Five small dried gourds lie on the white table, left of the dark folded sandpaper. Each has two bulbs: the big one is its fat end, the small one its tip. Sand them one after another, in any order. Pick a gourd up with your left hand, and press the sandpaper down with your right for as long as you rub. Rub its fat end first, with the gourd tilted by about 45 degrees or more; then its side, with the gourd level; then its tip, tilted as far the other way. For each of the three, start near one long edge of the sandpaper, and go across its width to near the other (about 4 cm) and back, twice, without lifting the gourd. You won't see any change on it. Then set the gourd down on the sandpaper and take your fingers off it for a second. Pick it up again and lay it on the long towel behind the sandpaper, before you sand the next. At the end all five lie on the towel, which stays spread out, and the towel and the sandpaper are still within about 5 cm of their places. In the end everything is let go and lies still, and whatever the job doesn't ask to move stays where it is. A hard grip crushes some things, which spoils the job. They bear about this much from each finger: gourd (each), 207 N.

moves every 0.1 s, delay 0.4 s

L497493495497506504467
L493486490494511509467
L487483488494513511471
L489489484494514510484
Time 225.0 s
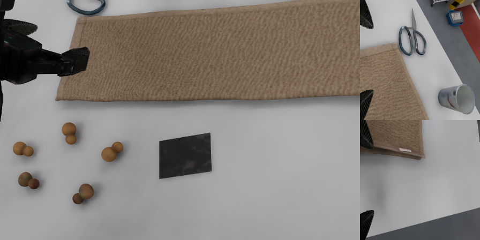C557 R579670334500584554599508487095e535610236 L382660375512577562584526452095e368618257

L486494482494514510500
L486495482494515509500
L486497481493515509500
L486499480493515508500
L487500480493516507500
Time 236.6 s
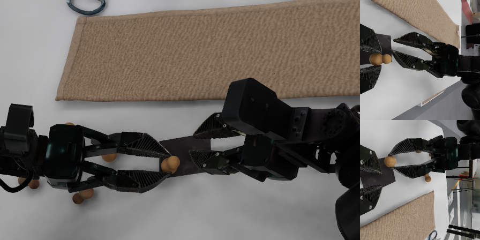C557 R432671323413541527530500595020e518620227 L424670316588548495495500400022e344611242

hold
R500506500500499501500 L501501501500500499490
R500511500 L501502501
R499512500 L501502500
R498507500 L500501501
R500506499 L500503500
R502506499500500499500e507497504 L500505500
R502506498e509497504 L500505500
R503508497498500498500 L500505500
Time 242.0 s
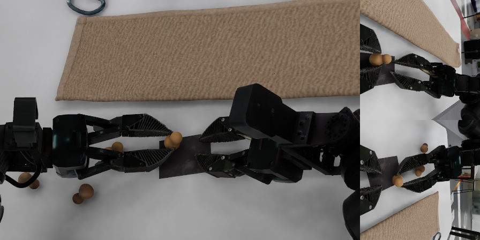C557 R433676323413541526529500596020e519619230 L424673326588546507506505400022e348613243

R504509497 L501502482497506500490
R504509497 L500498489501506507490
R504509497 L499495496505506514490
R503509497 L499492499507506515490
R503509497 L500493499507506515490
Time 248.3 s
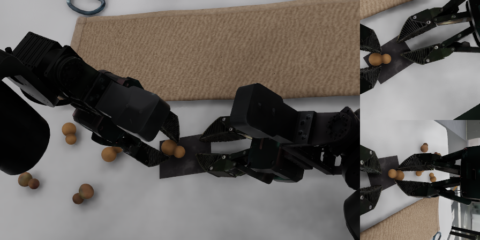C557 R433676323413541526529500596020e519619230 L422674324514599493446502416022e348598274

R503509496 L500501490
R503509496 L501501489
R503509496 L501501489
R503509496 L500501493
R503509496 L499502496
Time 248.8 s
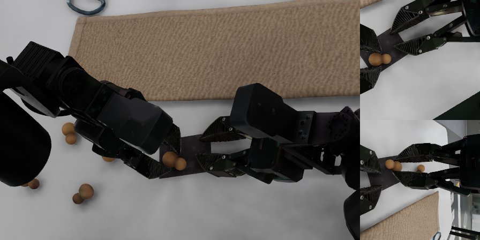C557 R433676323413541526529500596020e519619230 L423674319514599492446500416022e347598273

R503509496 L499503497
R502509496 L500504498
R502509496 L500500500
R502509496
R502509496
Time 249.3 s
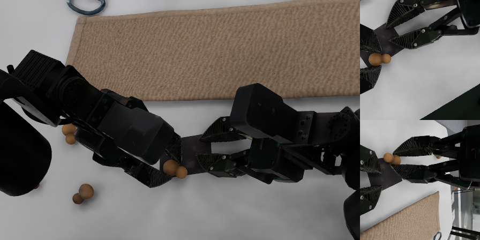C557 R433676323413541526529500596020e519619230 L423674316514599491445500416022e346598272

R502509496
R502509496
R502509496
R503509496
R503509496
R502509496
R502509496
R503509496
R503509496
R502509496 L500498500502507497490
R502509496 L501496500504515494490
R502509496 L500494500504517493490
R502509496 L499493500504516492490
R503510496 L498495502505516493490
R503511496 L498498502506516493490
R503510496 L499499502506516493490
R503510496e506498501 L497500501506516494490
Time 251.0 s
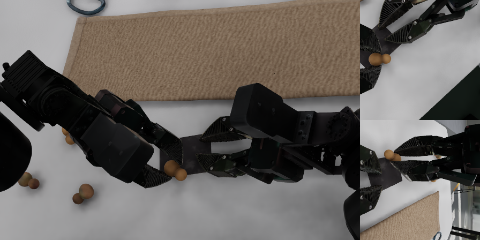C557 R433676323413541526529500596020e519619230 L424673316521597492429509430022e342595271

R503510496e507497502 L498500501507516494490
R504510496 L498500501507516494490
R504510496 L498500501507516494490
R504510496 L498500502507515494490
R504511496 L498500502508515494490
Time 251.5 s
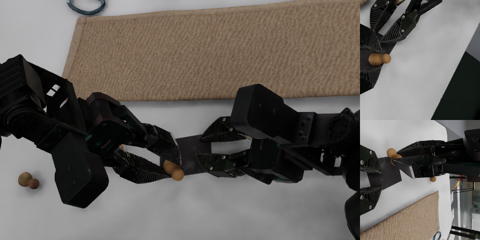C557 R433676323413541527529500596020e520619230 L424672316532595494414526456022e337590270

R504511496 L498500502509516494490
R503511496 L498499502509515494490
R503510496 L498499502509515494490
R503510496 L498499502510515494490
R503510496 L498498503510514495490
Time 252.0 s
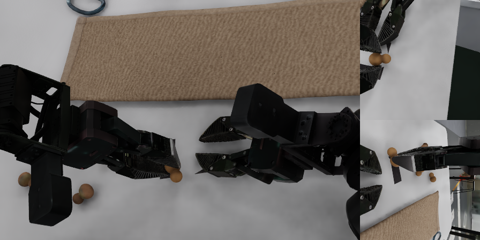C557 R433676323413541526529500596020e520618231 L424672316543590495410542488022e335588271

R503510496 L498497502510514495490
R503510496 L499497502511515494490
R503510496e505498501 L499497502511515494490
R503510496e506498501 L500496501511514495490
R504510495 L499496501512513495490
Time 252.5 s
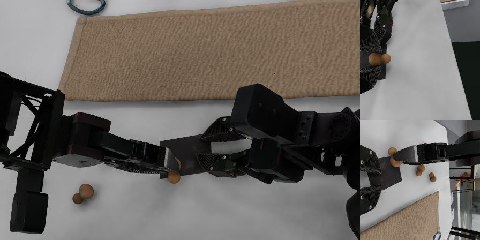C557 R433676323413541526529500596020e521618231 L424672316552585497417552520022e334586272

R504510495 L500497501513514494490
R504511495 L500499499513514495490
R504511495 L500499498512513495490
R504511495 L500498498512513494490
R504511495 L500499499513513495490
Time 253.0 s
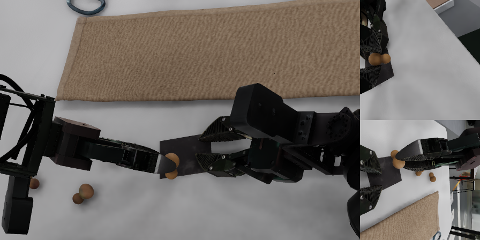C557 R433676323413541527529500596020e522618232 L424670317562579499433553552022e332583270

R504511495 L501499498513513495490
R504511495 L501498497513512495490
R504511495 L500499497514511495490
R504510496 L500500497514512495490
R504510496 L500501497513512495490
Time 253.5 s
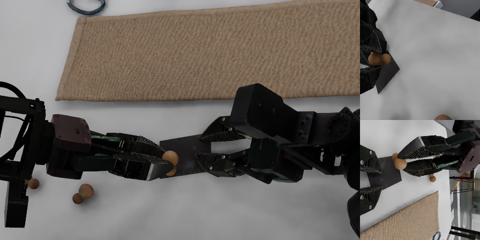C557 R433676323413541527529500596020e522618232 L425669318570571501455544577022e328581267

R504510496 L499502499514511495490
R503510496 L498505499514510495490
R503510496 L498507498514510496490
R503510496 L500508498513509496490
R503510496 L501507497512508496490
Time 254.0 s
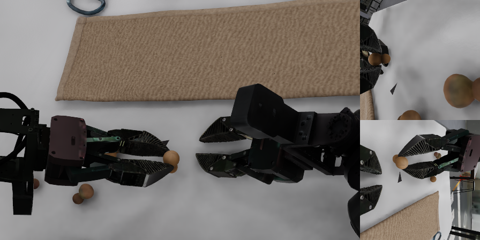C557 R433676323413541526529500596020e522618232 L425668318578563502478525594022e326581263

R503510496 L500507498509506497490
R503510496 L500504498504503498490
R503510496
R503511496 L501502499
R503511496 L501502499
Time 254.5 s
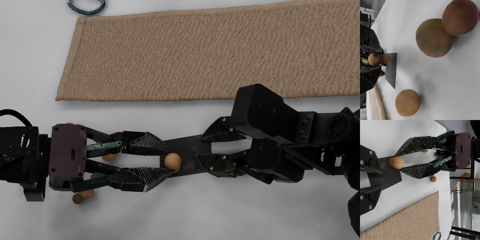C557 R433676323413541526529500596020e522618232 L425671318583555503495502600022e327584261

R503511496e504498500 L500502499
R503511496 L500501499
R503511496 L501501499
R504511496 L501502499
R504511496 L500502499
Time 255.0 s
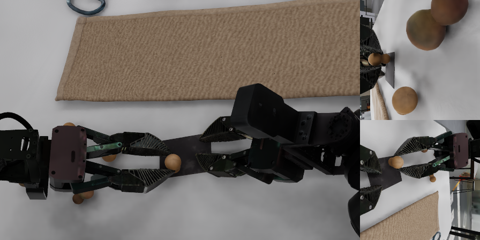C557 R433676323413541526529500596020e522618232 L425671318584554503497500600022e327585261

R503511496 L499501503500499500490
R503511496 L498501507501498500490
R504511496 L498501509502497500490
R504511496 L498502510501497501490
R503511496 L498502509501498500490
R503511496 L498501511501497500490
R504511496 L497501511501497501490
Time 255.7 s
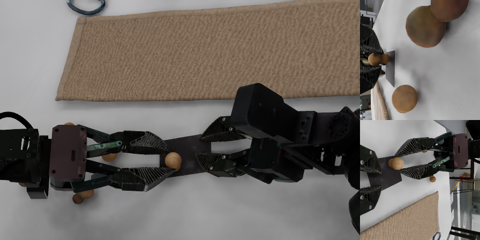C557 R433676323413541526529500596020e523617233 L425671319585553504496499600022e327586261

R503510496 L498500509501498500490
R503510496 L498500510502497500490
R503510496 L498501511502497500490
R503511496 L498501509
R503511496 L499501509501498500490
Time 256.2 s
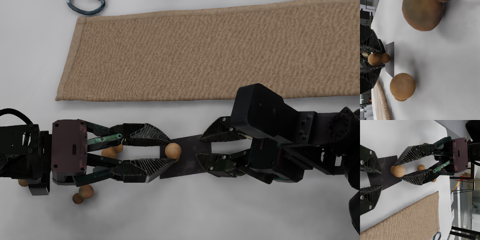C557 R433676323413541526529500596020e523617233 L425671322584553508492498600022e328586262

R503510496 L499499510502497500490
R503510496 L498500510501497500490
R503510496 L499501502
R503510496 L501501494499501500490
R503510496 L502500490499503500490
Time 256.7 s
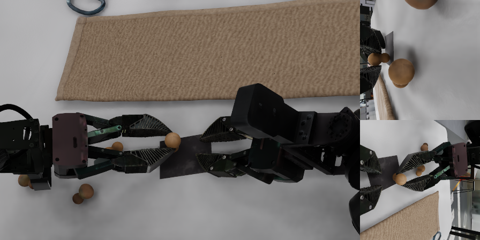C557 R433676323413541526529500596020e523617233 L425671327584552512488495599021e329587262

R503510496 L502501489498503501490
R503510496 L502501488498503501490
R503510496 L503500489499503500490
R503510496 L502501489499503500490
R503510496 L502501487498503501490
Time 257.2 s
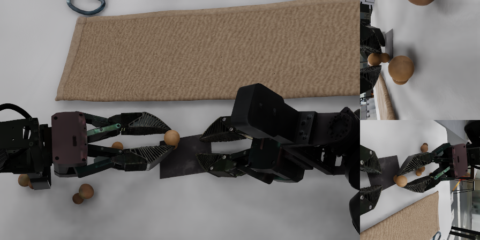C557 R433676323413541526529500596020e523617232 L424671327584552512488496599021e329587262

R503511496 L502501487498503501490
R503510496 L502500489
R503510496 L502501489499503500490
R503510496 L502501489498503500490
R503511496 L502500489498503501490
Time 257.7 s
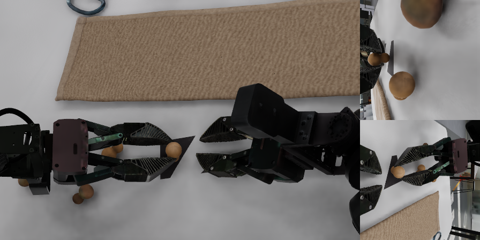C557 R433676323413541526529500596020e523617232 L425672322584554508492498600021e328586262

R503510496 L502499490
R503510496 L501500496
R503510496 L499500505500499499490
R503510496 L498500509501498499490
R503510496 L499500510502497500490
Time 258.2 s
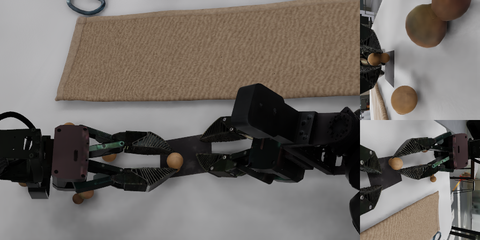C557 R433676323413541526529500596020e523617233 L426671318584554503497500600021e328586262

R503510496 L498500510502497500490
R503510496 L498500509
R503510496 L499500509501498500490
R503510496 L499500511501497499490
R503510496 L498500511501497500490
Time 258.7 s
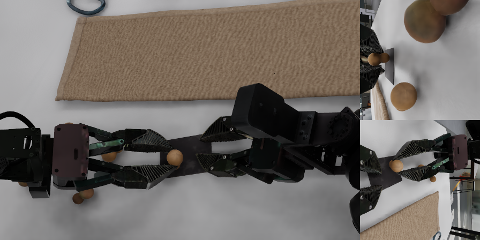C557 R433676323413541526529500596020e523617232 L425672320584554506494499600021e328586262

R503510496 L497500511502497500490
R502510496 L498499510502498500490
R502510496 L499499510501498500490
R503510496 L499499510501497499490
R503511496 L498499511502497499490
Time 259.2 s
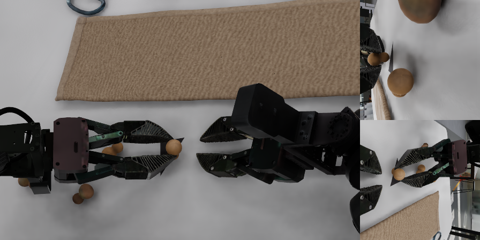C557 R433676323413541526529500596020e523617232 L425672324584553510490497599021e329587262

R503510496 L500499501501500500490
R503510496 L503500493499502500490
R503510496 L503500490
R502510496 L502500490499502501490
R502510496 L501500490498503501490
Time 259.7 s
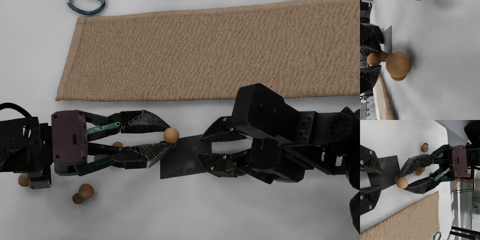C557 R433676323413541526529500596020e523617232 L424672328584552514487495599021e329587263

R503510496 L502500490498503500490
R503510496 L502500490499503500490
R503510496 L502499490
R503510496 L502500489499503500490
R503510496 L502500489498503501490
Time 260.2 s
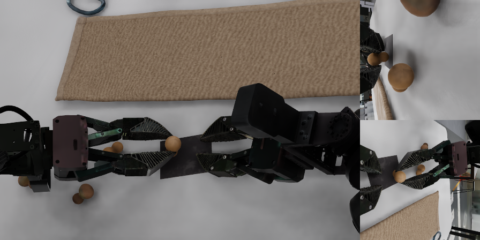C557 R433676323413541526529500596020e523617233 L425672324584553510490497599021e328586262

R503511495 L502500489498502501490
R503510496 L502499490499502500490
R503510496 L502500490499503500490
R503510496 L502499489499503500490
R502510496 L501494495498501507490
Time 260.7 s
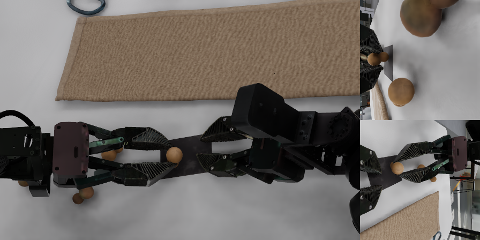C557 R433676323413541526529500596020e523617233 L425672320584554506494499600021e328586262

R502510496 L499490501497499515490
R503510496 L500488504497498517490
R503510495 L503488505498499516490
R503510495 L504491503499500508490
R503510496 L505493502
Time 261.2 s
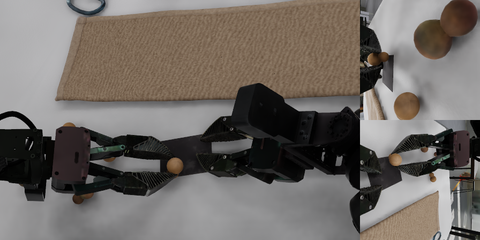C557 R433676323413541526529500596020e523617233 L425672317579561502496502600021e327583262

R503510496
R503511495
R502510496
R502510496
R503510495
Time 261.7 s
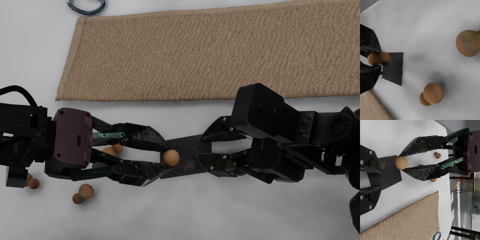C557 R433676323413541526529500596020e523617233 L425669318567574502494503600021e327579267

R503510495
R503510495
R503510495
R503511495
R503511496 L500501501499499508490
R503510496 L499501503498498515490
R503510495 L504496506499499516490
R503510495 L502499506499498516490
R503510496 L502501505499498516490
R503510496 L501502505498498516490
R503510496 L502503506499498515490
R503510496 L501504506500498514490
R502510496 L500504504499498511490
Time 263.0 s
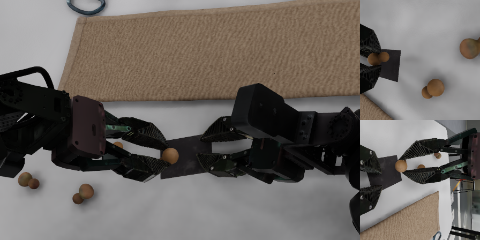C557 R433676323413541526529500596020e523617232 L423670320544590502488504599021e334580275

R502510496 L500505503499498510490
R503510496 L499506502499497512490
R503510495 L501506500499498511490
R503510495 L501502501500499506529
R503510496 L499501501500500502529e504492506
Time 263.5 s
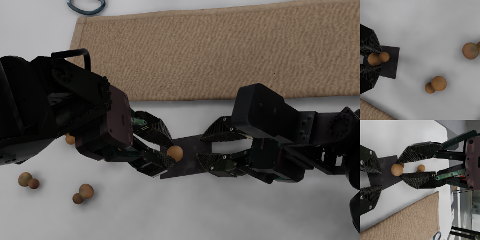C557 R433676323413541526529500596020e523617232 L424673321521598502484502599021e348583286

R503510496 L499500501500500500525e500492505
R503511495 L498499503501500500511
R503510496 L498500502
R503510496
R503510496
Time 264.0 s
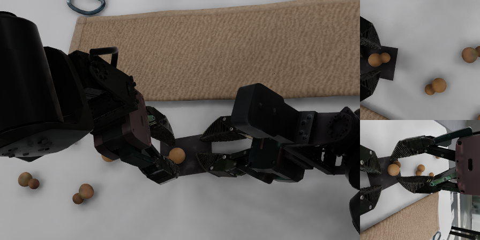C557 R433676323413541526529500596020e523617233 L424674321509600501482501598042e357584291

R502510496
R502510496
R503510496
R503511496
R503510496
R503510495
R503510495
R503511496
R503510496
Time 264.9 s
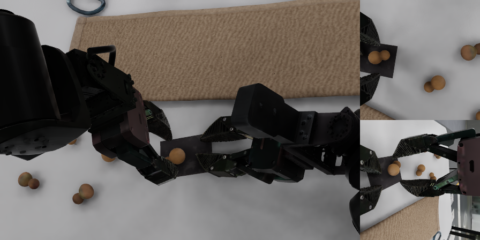C557 R433676323413541526529500596020e523617233 L424674322509600502482500598049e357583291

R503510496
R503510496
R503510495
R502510496
R502510496
R503510496
R503511496
R503510495
R503510495
R503510496
R503511496
R502510496
R502510496
R503510496
R503510496
R503510495
R503510495
R503510496
R503511496
R503511495 L502500499
R503510496 L503500497
R503510496 L503500497499500500460
R503510496 L502500498499500500460
R503510496 L501500500500500500460e502492505
R503510496 L500501500500500500479e501490506
R503510496 L500501500500500500480
R503510496 L500501500500500501480
R503511496 L502489502501499500490
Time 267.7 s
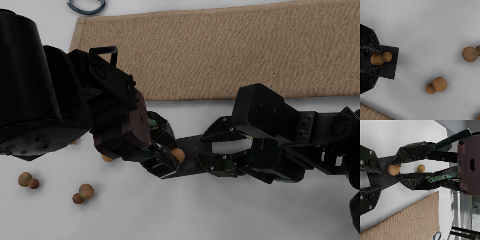C557 R433676323413541526529500596020e523617233 L424674321509600502482500598021e358583291

R503511496 L504478504502499499490e497484507
R503511496 L514469517503500498490e506474515
R502510496 L520465531503500499490
R502510496 L525475533503500498490
R503510496 L522488530
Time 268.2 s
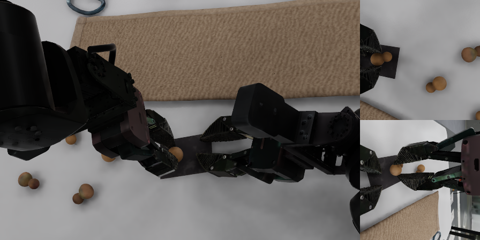C557 R433676323413541526529500596020e523617233 L425671321509600503481499598021e358580293

R503510495 L519494528502500500490e522478514
R503510495 L521496529503500499490e524479513
R503510496 L519500531503500500490
R503510496 L519504529502500500490
R503511495 L519510526502500499490
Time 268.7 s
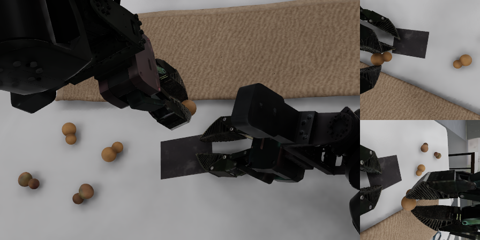C557 R433676323413541526529500596020e523617233 L436660334512599506481496598021e367570300

R503511495 L514514523
R502510496 L511515516501499500490
R503510496 L509512513
R503510495 L507509508
R502510496 L504510505501500500490
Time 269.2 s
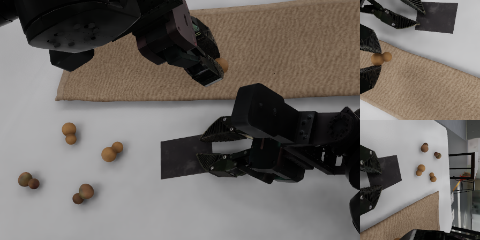C557 R433676323413541526529500596020e523617233 L447661348515598510482492598021e379565304

R502510496 L502511502
R503510495 L501511501501500500490
R503511495 L502508501
R502510496 L502508501
R502510496 L502508502
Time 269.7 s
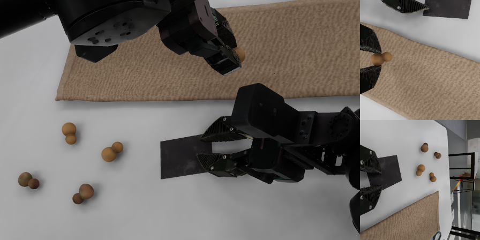C557 R433676323413541526529500596020e523617233 L451667353515598512481491598021e386567304

R503510495 L501508501501500500490
R503511495 L501505500501500500529
R502510496 L500503498500500500529
R502510496 L501501499500500500525
R503510495 L500501499500500500511
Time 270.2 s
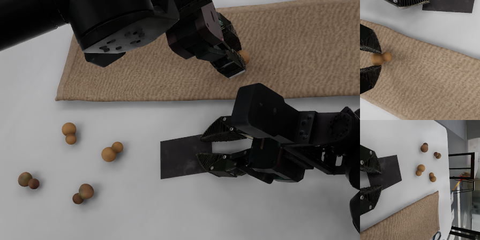C557 R433676323413541526529500596020e523617233 L452670354515598514481489598021e387570303

R503511495 L500500500
R502510496
R503510496
R503510495
R503511495
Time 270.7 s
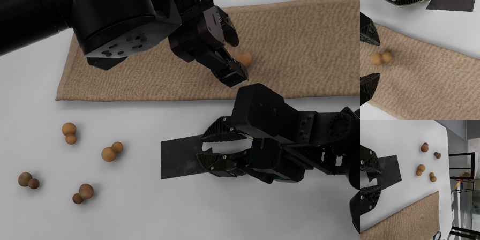C557 R433676323413541526529500596020e523617233 L452671354515598514481489598049e387570303

R502510496
R502510496
R503510495
R503510495
R503510495
R503510495
R503510495
R503511495 L496490497498498501500
R503511495 L492479494497496502500
R503511495 L486475491498496501500
R503511495 L479478486498496501500
R503511495 L477484485497496502500
R502510496 L478487484498497501500
R502510496 L475489482498497501500
R503510495 L474492482498497502500e477488498
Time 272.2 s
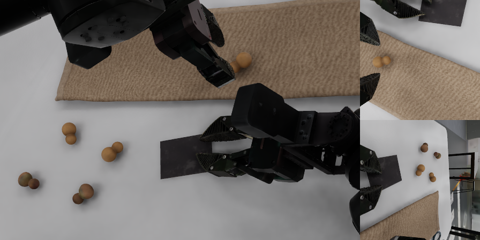C557 R433676323413541526529500596020e523617233 L447664350512599511476492597049e383567304

R503510495 L476494481498497502500e479486498
R503510496 L472495482498497502500
R503510496 L472497482498497502500
R503511495 L474498480498497502500
R503511495 L473499479497497502500e477488494
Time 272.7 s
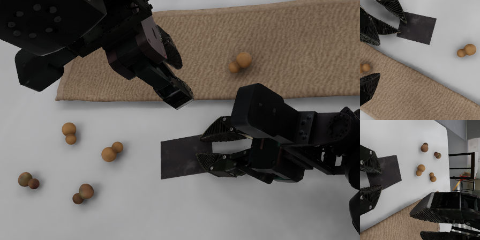C557 R433676323413541526529500596020e523617233 L433659342508599508470495595049e371564303

R503511495 L474499480497497501500e479483494
R503511495 L472499484499496502500
R503510496 L471501481499496502500
R503510496 L473502479498497502500
R503510496 L474503480497497502500e482487492
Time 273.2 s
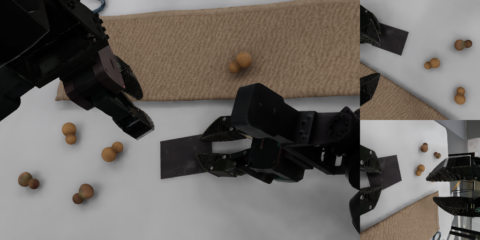C557 R433676323413541526529500596020e523617233 L419658332504600504465498594049e359561300

R503510496 L473504480497497502500e483484491
R503510496 L471503483499497503500
R503510496 L475505483499496502500
R503510496 L480506483498497502500
R502510496 L482507485498498502500e490494493
